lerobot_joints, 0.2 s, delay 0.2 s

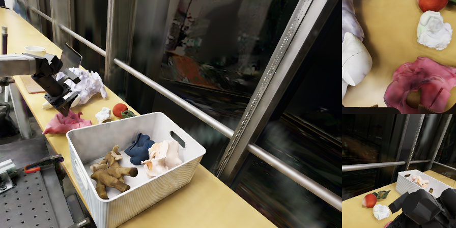R joints 48 146 135 -50 16 30, 405 410 68, 52 17 -84, 24 -97 -4, 68. Camera 281 -387 560, 62 62 -49, 77 -60 22
{"j1.pos": 47.8, "j2.pos": 145.7, "j3.pos": 135.1, "j4.pos": -50.1, "j5.pos": 15.6, "j6.pos": 30.3, "grip.pos": 92}

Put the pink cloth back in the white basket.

{"j1.pos": 47.7, "j2.pos": 148.6, "j3.pos": 134.0, "j4.pos": -46.4, "j5.pos": 16.2, "j6.pos": 30.3, "grip.pos": 92}
